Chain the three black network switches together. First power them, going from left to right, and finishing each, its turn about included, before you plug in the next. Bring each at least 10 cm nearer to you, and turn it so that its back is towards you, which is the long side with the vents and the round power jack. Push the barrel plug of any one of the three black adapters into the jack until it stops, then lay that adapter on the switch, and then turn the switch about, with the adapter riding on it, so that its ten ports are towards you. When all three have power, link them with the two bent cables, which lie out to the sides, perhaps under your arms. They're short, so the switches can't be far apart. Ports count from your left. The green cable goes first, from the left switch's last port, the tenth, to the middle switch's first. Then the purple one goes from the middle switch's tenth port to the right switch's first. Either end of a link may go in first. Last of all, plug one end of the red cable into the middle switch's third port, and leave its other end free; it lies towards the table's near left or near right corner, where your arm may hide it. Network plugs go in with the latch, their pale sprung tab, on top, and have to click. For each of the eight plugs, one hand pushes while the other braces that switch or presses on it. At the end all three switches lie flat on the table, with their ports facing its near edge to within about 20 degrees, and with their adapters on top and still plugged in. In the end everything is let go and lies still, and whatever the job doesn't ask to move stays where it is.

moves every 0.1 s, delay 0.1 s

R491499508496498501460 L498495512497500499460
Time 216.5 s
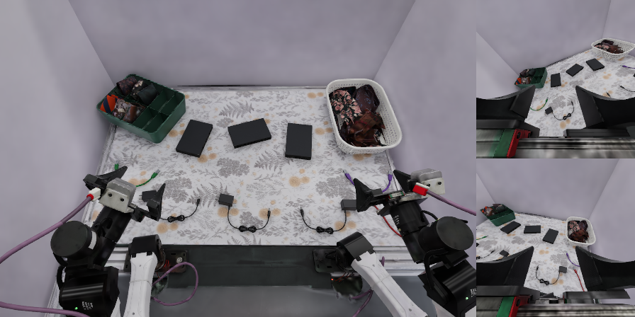C559 R579650331482501598598499518093 L443642323534501594591526467093

R482498516492496501460 L496489523495499499460
R472497524488494502460 L494484536492499498470
R467495527487492504460 L492481545490499497500
R464492526487491506460 L492479548490498497500
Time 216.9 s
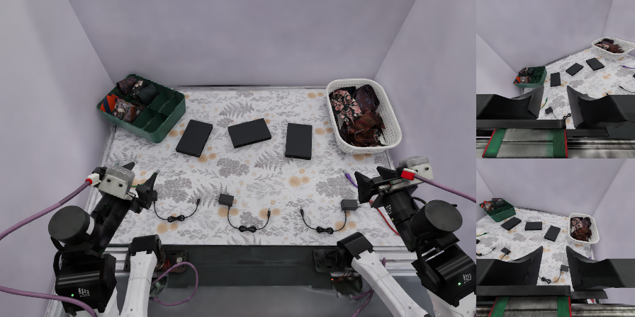C559 R575652339482514597598499518036 L441640331534509594591522465053

R468489514493489507464 L494481534495498498500
R465488513494490507485 L494480532497498498500
R477491518493499506495 L494482533497497498500
R482490527491505507500 L494479539497497498500
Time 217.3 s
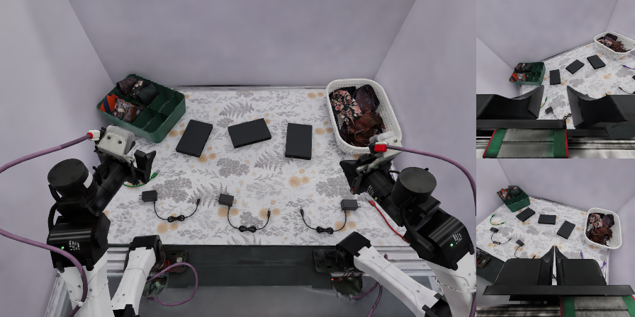C559 R561653344465525590594505535000 L440637342533518593592517464053

R485491522493503506500 L496484534497498498500
R478494521492500506500 L497489538496498498500
R473494518492498507500 L498490537496498498500
R467492521491496508500 L499485540497498498500
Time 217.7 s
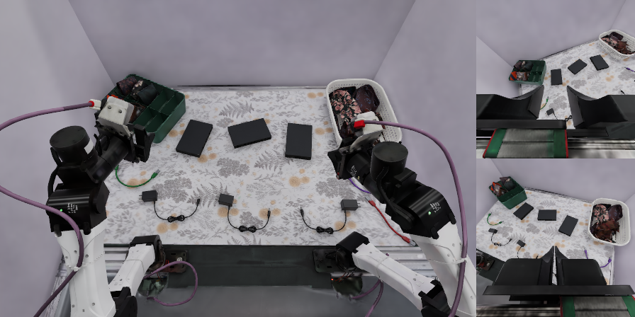C559 R555657352468537587595510531000 L438636355532526591592513464053

R473491516494497508500 L499487533498498498500
R470498516492496507500 L499493535498498498500
R469499515492497507500 L500494535498498498500
R464495517492497508500 L501493541498498498500
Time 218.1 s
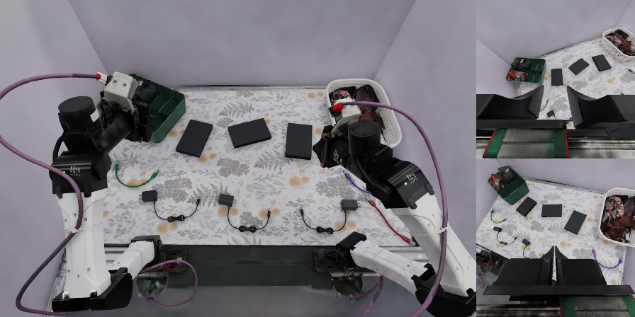C559 R546662359465549580594515531000 L438638367530535589593509465053

R471493513495497508500 L501487531
R470499514494498507500 L502491532500498499500
R470500513493498507500 L503497535499498499500
R463501517492498508500 L504495539499498499500
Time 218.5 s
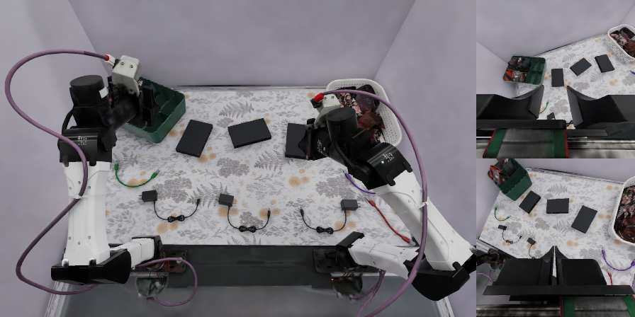C559 R538666364463557573593521531000 L438639379530540587594506465053

R469498514494498507500 L503495531
R469502513494498507500 L503499533499498499500
R468501512494498507500 L504501533499498500500
R463502515493498507500 L506500539499498500500
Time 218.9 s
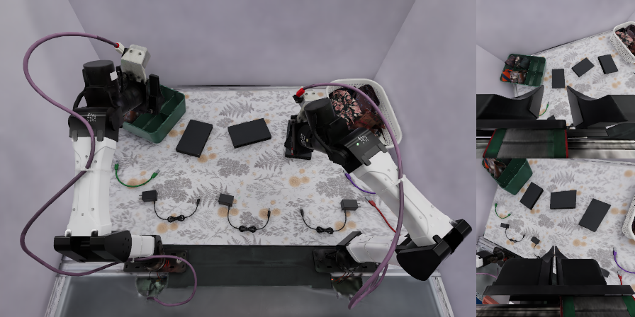C559 R529673368461565565592525529000 L438643390528546584594505466053

R468500512495499506500 L505500531
R469505511494499506500 L505506531499498499500
R469505510494500506500 L505507531499498499500
R464507513493500507500 L507506536500499500500
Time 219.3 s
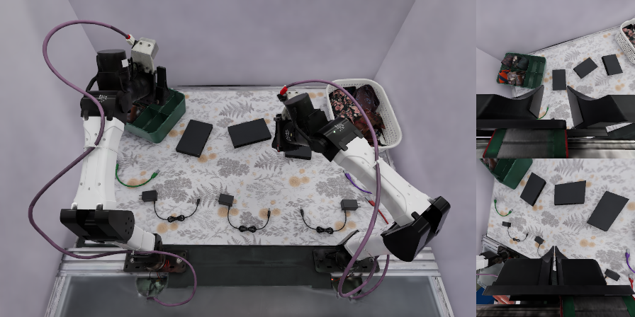C559 R521680371461572557592529527000 L439649399527552581594503467053

R469504511495500506500 L507502530
R469509509494500506500 L507507531500499500500
R469509508494500506500 L508507531500498500500
R464511511493500506500 L509508537500498500500
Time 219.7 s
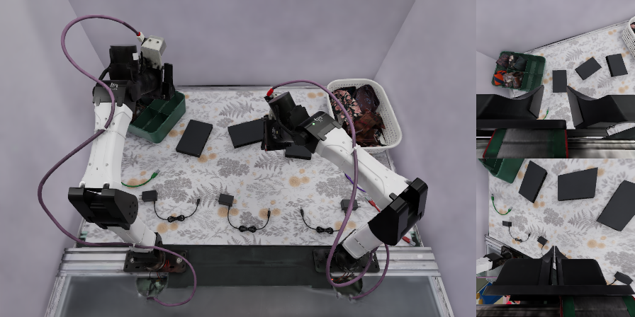C559 R514688374461578550592531523000 L441655409526556578594502467053

R470507509495500505500 L508507530
R470511507494500505500 L508512528499498500500
R471512506493501505500 L508513527499498500500
R466515507492501505500 L510513532500498500500
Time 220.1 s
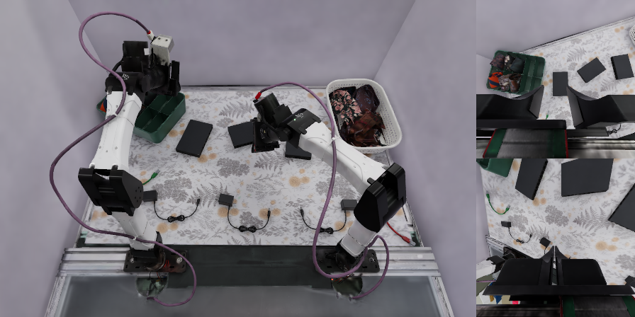C559 R507697375462583541592533519000 L443662418524561575595502468053

R471511506494501504500 L509510526
R473515503494501503500 L509516525499498500500
R473516502493501504500 L509517525499498500500
R470518503493501504500 L511518529500498500500
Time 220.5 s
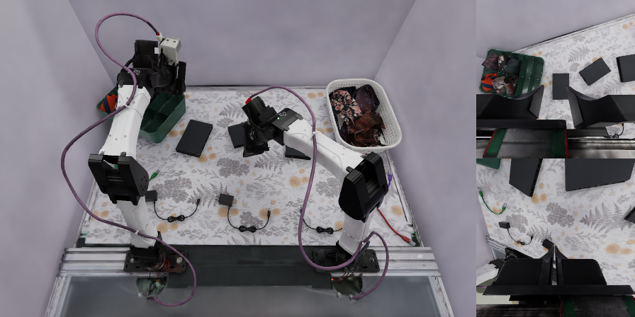C559 R500706376463587533593534515000 L444671425523565572595501469053

R474514503494501504500 L510514524
R474518502493501503500 L511518524500499500500
R473517501493502503500 L511517525500499500500
R469521502492502503500 L512519530500499501500
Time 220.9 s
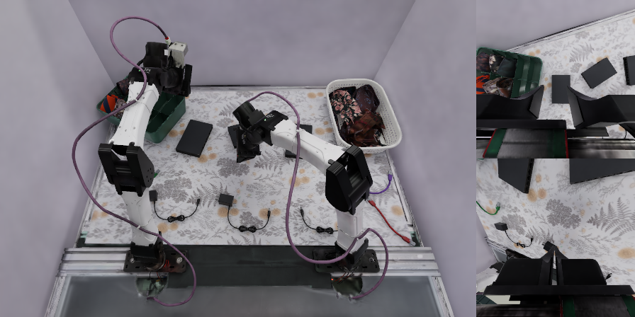C559 R494716376464590525593534511000 L447681431522569569595501469053

R475516500494501502500 L511514524
R482507499496501503500 L511520520499498501500
R489493500500501504500 L511523517499498501500
R491484502502501505500 L512525520499498501500
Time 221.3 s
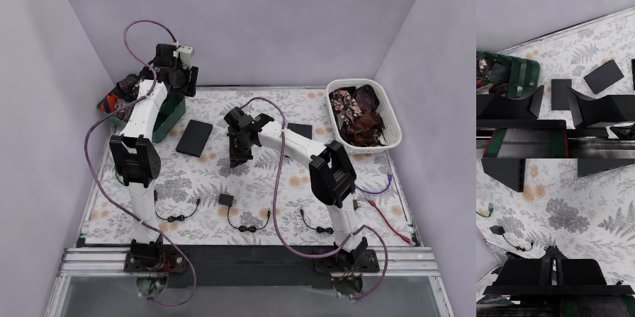C559 R490724376466592519594533507000 L449690437520573566595501469053

R492484502502500504500 L510519518
R492484502503500504500 L511523518500499500500
R493485502502500504500 L511525517500498501500
R496491499 L512526520500498501500
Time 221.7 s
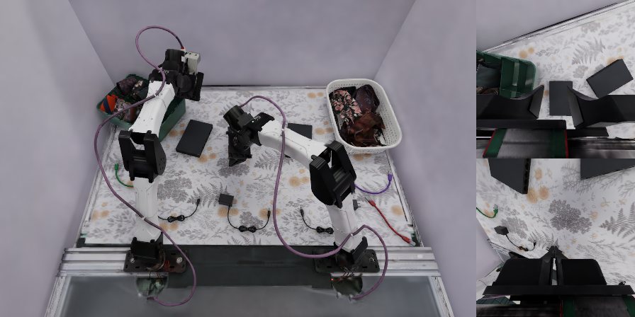C559 R488722376464591520593536507000 L451701441519577562595501469053

R498492499 L512519517
R499493500 L512523517500499501500
R500493500 L511525515500498501500
R500494500 L512527519500498501500
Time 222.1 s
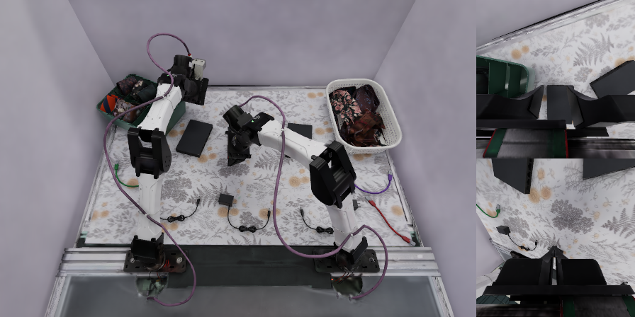C559 R488722376463591520593536507000 L454711445517579559595502470053

R500494500 L511523515
R500495500 L510522512
R500496500 L508518508500499500500
R500497500 L507513509
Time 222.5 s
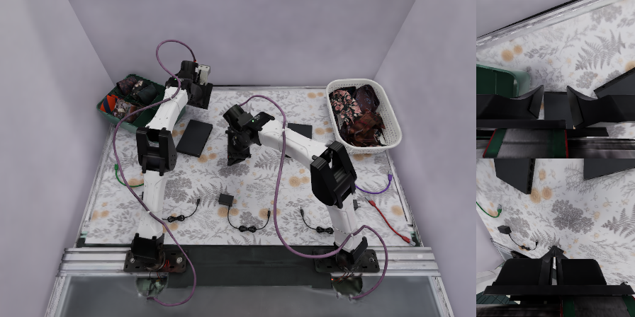C559 R488721376462590520593537507000 L456720447516581557595502470053

L506515509
L506515507
L506511506
L506510504
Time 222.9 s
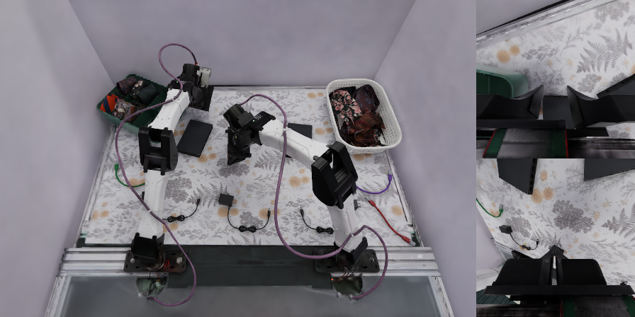C559 R488720376462590521593537507000 L456725449515581556595503470053

L506509503
L506508503
L506507503
L505504504
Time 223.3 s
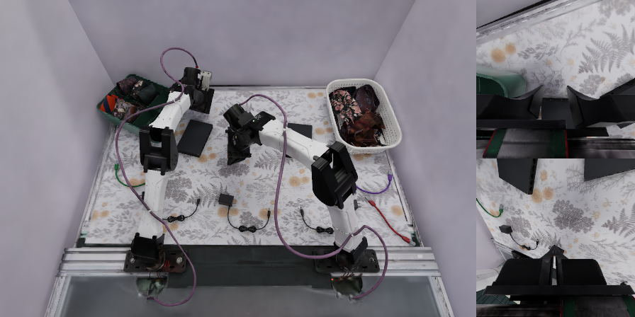C559 R488720376462590521593537507000 L456729449515581556595503470053

L505501504
L505497504
L505497503
L505498502
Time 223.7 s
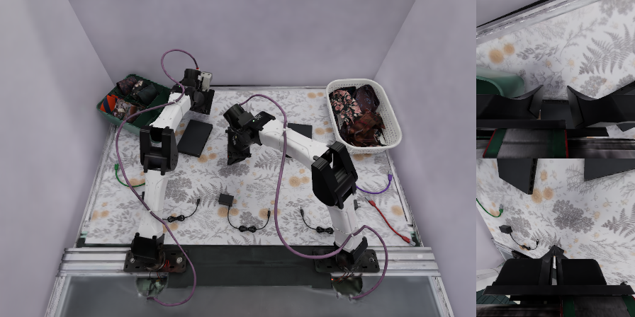C559 R488720376462590521593537507000 L456730449515581557595503470053

L505498502
L504498501
L503497501
L501497501
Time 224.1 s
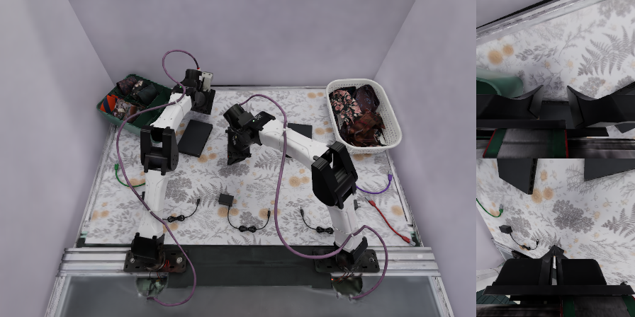C559 R488720376462590521593537507000 L457730449516580557596502471053

L499497500
L499496501
L499496501
L499496500
L499496500
L499496500
L499496500
L499496500
L499496500
L499496500
L499496500
L499497500
L500496500
L499497500
L500497500
L500497500
L500497500
L499502498499500501500
L499506496
L499510495497500501500
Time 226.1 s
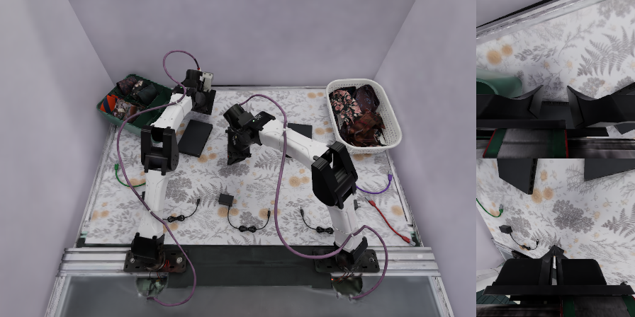C559 R488720376462590521593537507000 L457731449515581557596502471053

L499509496
L500507498
L499510497498500501500
L499513496
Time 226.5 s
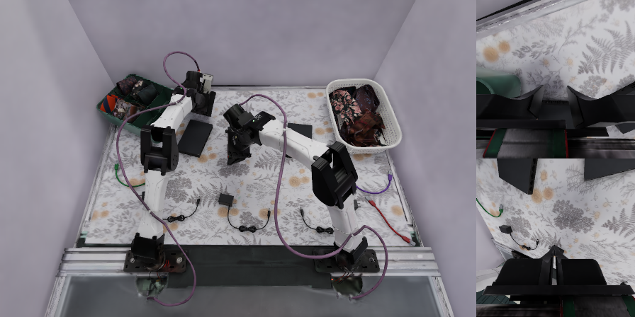C559 R488720376462590521593537507000 L457733448515582556596502471053

L499512497498500501500
L500511498
L500506500
L500505500
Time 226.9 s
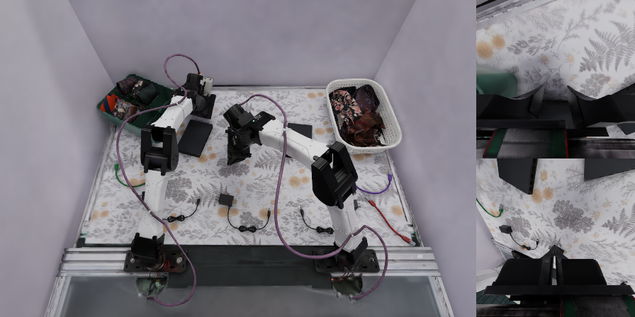C559 R488720376462590521593537507000 L457735446515583554596502471053

L500504501
L500502502
L500501502
L500501502
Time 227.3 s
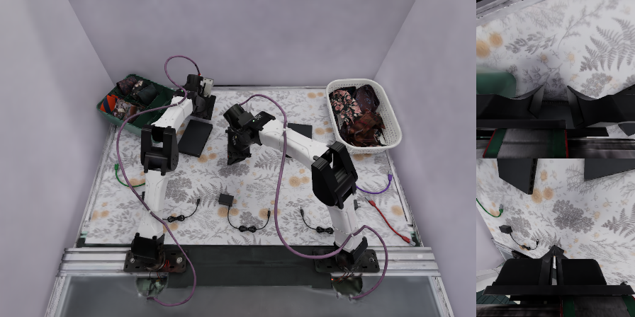C559 R488720376462590521593537507000 L457736446514583554596502471053

hold
hold
hold
hold
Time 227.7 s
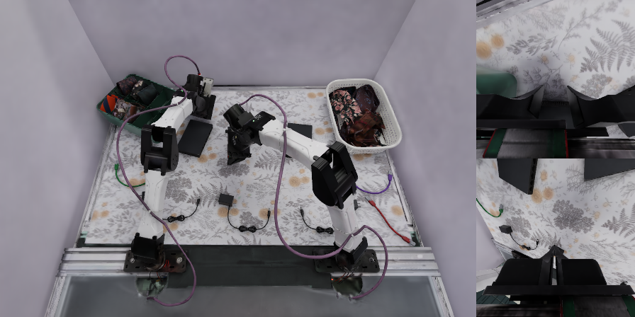C559 R488720376462590521593537507000 L457736447514583554596502471053

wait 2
R491504501501499500500 L498502493499500501500
R482508502502498500500 L495503487
R469513504502497500500 L494504483499499502500
R460521505502496500500 L493504484
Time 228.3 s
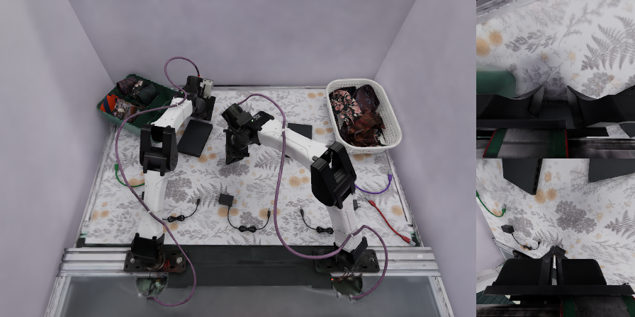C559 R483719376460589521592539510000 L456737444514583554596503471053

R466523506502498499500 L494504490499499501500
R467524507502498499500 L494507490497498501500
R466521509504499499500 L492511486494498502500
R469516512504500500500 L492512484493498502500
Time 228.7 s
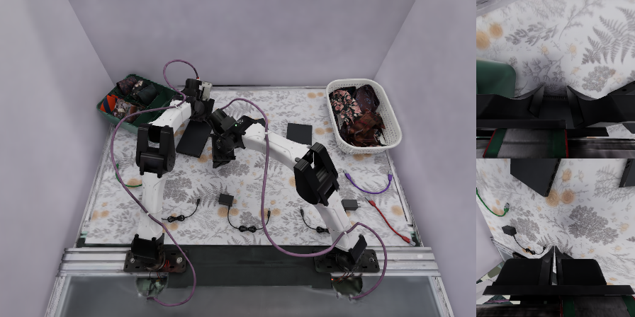C559 R471725377458589520591539515000 L455736442513582555596504472053

R481514507503500499500 L490516479491497502500
R495513503 L489520474489497503500
R503508504501502497500 L488522470488496503500
R504506506501503498500 L487524468488496502500
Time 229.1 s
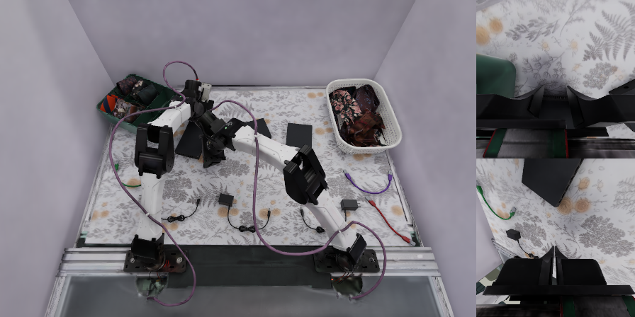C559 R465727378457588521590540518000 L454737440512583554596504473053

R504506506501503498500 L485523463489494502500
R504506505501502498500 L482523458489493502500
R503506504 L479523453489491502500
R503505503 L477523451489490501500
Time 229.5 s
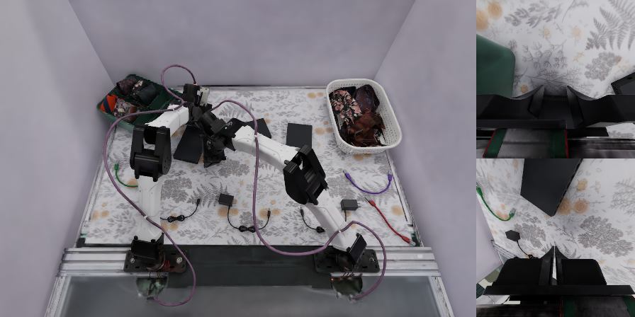C559 R466727378458588523591539517000 L452737432509584554597505476053

R502505502 L477522451490489501500
R501505501 L477522450490488501500
R500504500 L478521450490488501500
R500503499 L480521451491488501500
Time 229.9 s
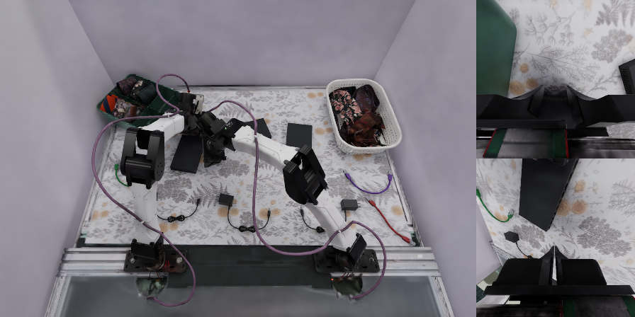C559 R466728379459588523591538517000 L448737421506584554599504483053

L481520450491489501500
L482520450491489501500
L483519450491489502500
L484519451491489502500
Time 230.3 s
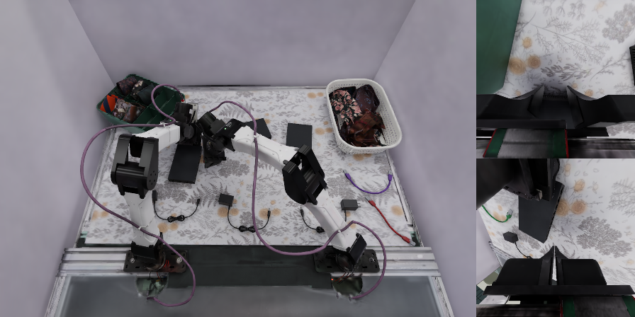C559 R466729379460589523591537517000 L445737410502584554600504491053

L488516467492491501500
L492514484494493501500
L495508502496495500500
L497504511499496500500
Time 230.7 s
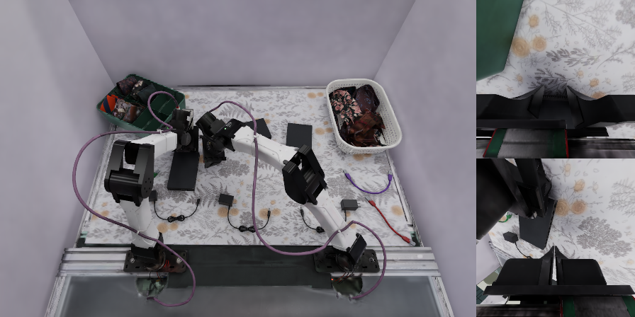C559 R466729379459588523591537517000 L442737405498584554600504497053

L498501516500497500500
L498500519501497500500
L497504517501497500500
L496507514
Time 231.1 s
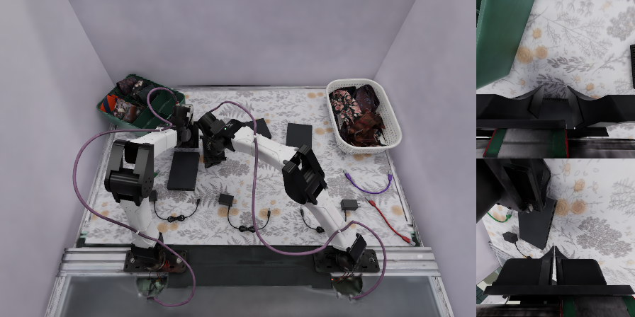C559 R466729379460589523591537517000 L443733409499582557600504497053

L496509513499497500500
L496508514500497500500
L497509507498498500500
L497511502497499500500
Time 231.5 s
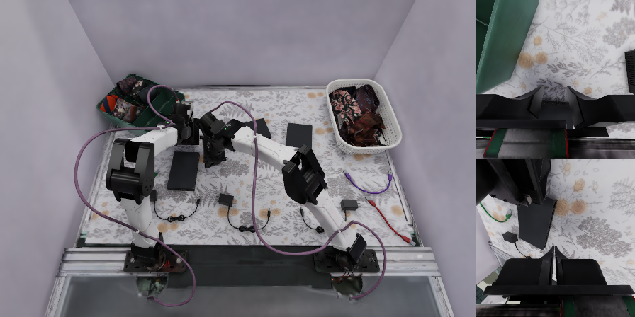C559 R466729379460589523591537517000 L443732411499581559600503497053

L498511499496499500500
L498511499496499500500
L498512499496499500500
L498512499496499500500
L498512499496499500500
L498512499496499500500
L498511499496499500500
L498511499496499500500
L498510499497499500500
L498506500
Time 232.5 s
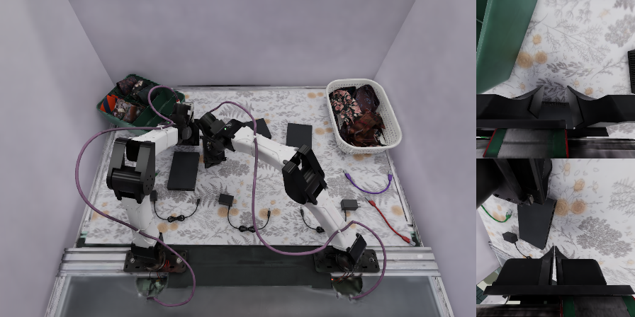C559 R466729379460589523591537517000 L443734411498583556600504497053

L498501501
L499498502
L500498502
hold
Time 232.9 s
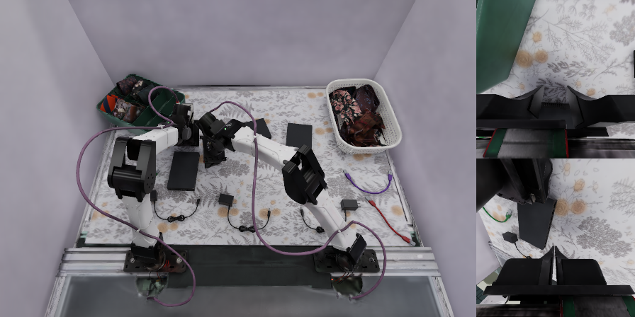C559 R466729379460589523591537517000 L443735411498583556600504498053

hold
hold
hold
L501495503500500500460
L501490507500500501460
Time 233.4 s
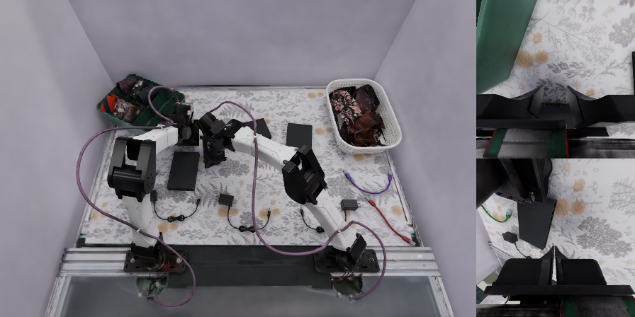C559 R466729379460589523591537517000 L443735411498583556600504499042

R498501503498499504500 L501480510500500501460
R496502506497497508500 L502474511500500501486
R493505511496494515500 L498473500498503501493
R491505516495492521500 L495476490496507501500
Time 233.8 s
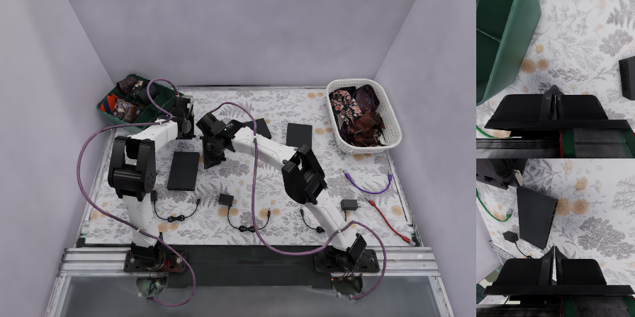C559 R465731378456588520589541517000 L444727416498581559600503499000

R488504520495491526500 L489484475494514502500
R484499522496489529500 L485485467494521502500
R480500518498489528500 L484481464497526501500
R480507513499488524500 L485484460498529500500
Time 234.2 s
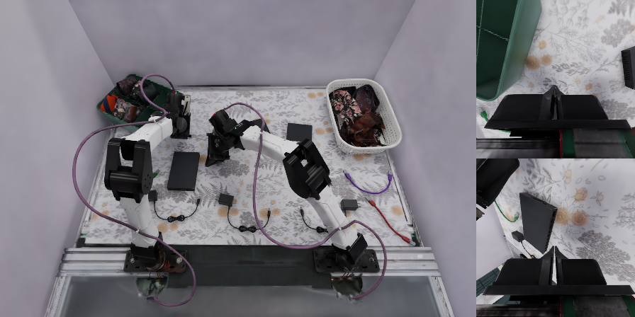C559 R463732385437576512577561516000 L439724410504585553599503488000

R484520505500490516500 L488490459498532500500
R488531500499492509500 L490495459499533500500
R493537498499495504500 L492497459500534499500
R495536499499496502500 L492497459501534499500
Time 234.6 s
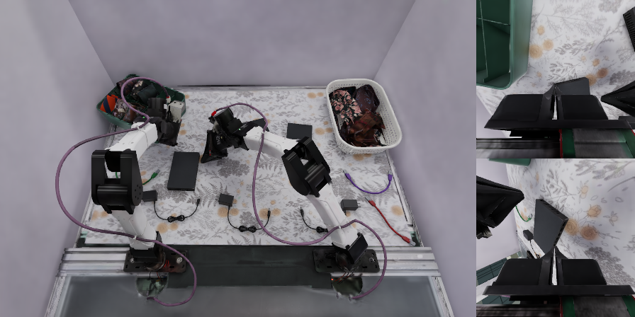C559 R459735386427567509568571520000 L433723400516586548593502464000

R496529500500497501500 L492496459503534498500
R497523500499497501500 L493497460504534497500
R498519499 L494501459505535496500
R499517498 L496504460506535496500
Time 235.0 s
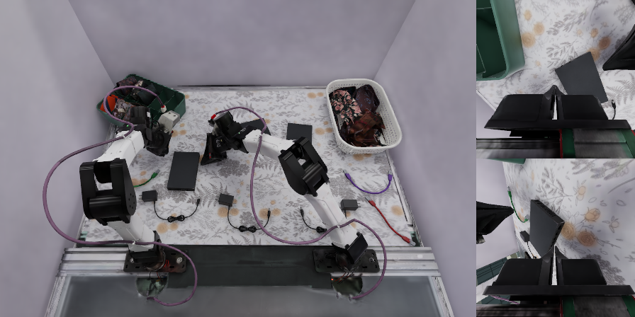C559 R458737386426566509566572521000 L427722391529585544581502442000

R500518498 L498509460507535495500
R500519498 L500511461508534494500
R500518498 L505507471508527495500
R501512499 L509510477507522495500
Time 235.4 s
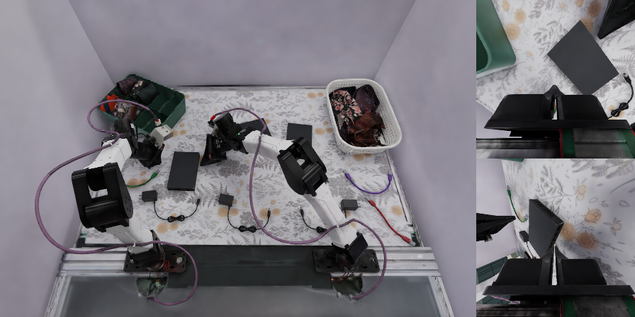C559 R458741386426567507566572521000 L421727381542582538565502424000

R500503500 L512511483507518495500
R500496501 L512511485505514495500
R500497501 L510511489504510496500
R500497501 L510511494504508496500
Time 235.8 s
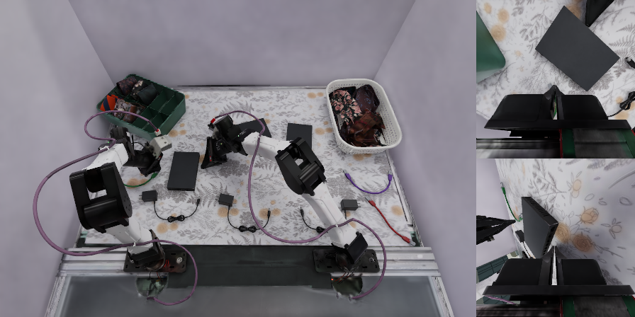C559 R458743385426567505566572521000 L422730378547581536556504417000

R500497501 L511512495503506496500
R500497501 L510511495502505496500
R500497501 L510512494501504496500
R500497501 L510512494500504496500
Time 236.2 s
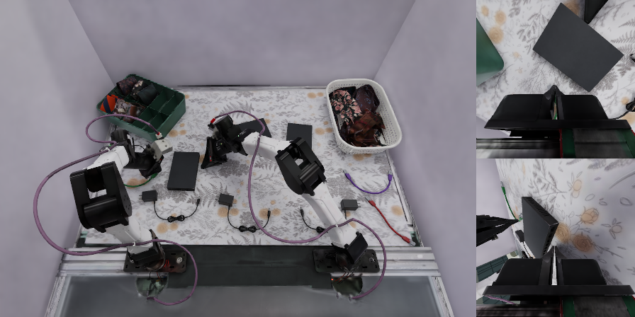C559 R458743385426567505566572521000 L422732378547580537554507416000

R500497501 L510513494500503495500
R500497501 L511514493500503495500
R500497501 L511511493500503495500
R500497501 L510507493500503496500
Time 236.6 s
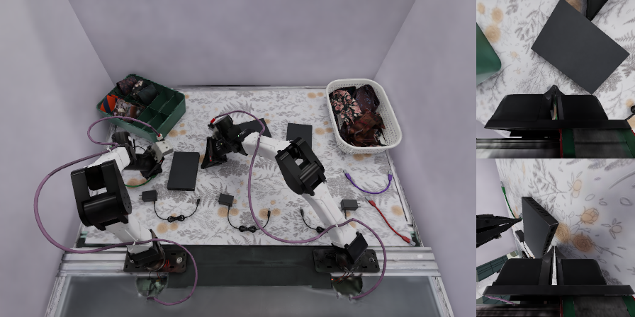C559 R458743385426567505566572521000 L422734378548580537554507416000

R500497501 L510504494500503496500
R500497501 L510504493500503496500
R500497501 L510504493499503495500
R500498501 L510504492499503495500
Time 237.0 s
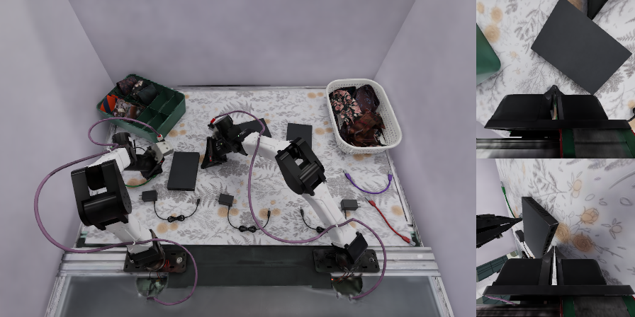C559 R458743385426567505566572521000 L423735379548579538554507416000

R500497501 L510504493499503496500
R500498501 L507503494499503497500
R500497501 L505502497
R500498501 L503500499
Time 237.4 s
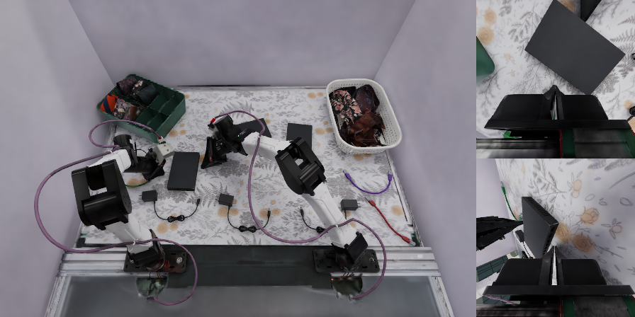C559 R458743385426567505566572521000 L425735377551578536552505415000

R500498501
R500498501
R500498501
R500498501
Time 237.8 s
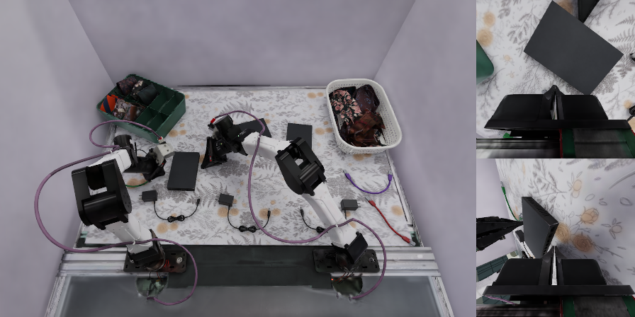C559 R458743385426567505566572521000 L425736377552578536552505414000

R500498501
R500498501
R500498501
R500498500 L498499501
R500498500 L499499501
R499498500 L499499501
hold
L499499501
R499498500
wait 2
R493499499502500501500 L508502496499500500500
R486500497503499502500 L516504492499501499500
